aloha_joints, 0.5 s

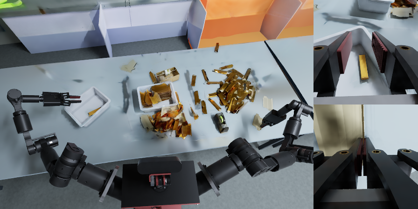R joints 79 -37 -43 -51 55 98 -3, 346 -863 19, -1 0 -100, -50 -86 1, 2. L joints 59 46 -124 -57 -88 103 70, 534 553 239, 28 -78 -56, -94 -34 0, 30. Camera -120 15 1313, 48 -2 -88, -5 -100 0
[1.034, 0.795, -2.158, -0.993, -1.529, 1.790, 1.219, 0.35, 1.385, -0.653, -0.754, -0.888, 0.965, 1.705, -0.056, 0.02]

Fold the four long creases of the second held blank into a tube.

[1.035, 0.798, -2.156, -0.993, -1.529, 1.791, 1.216, 0.34, 1.322, -0.592, -0.679, -0.938, 1.006, 1.796, -0.030, 0.01]
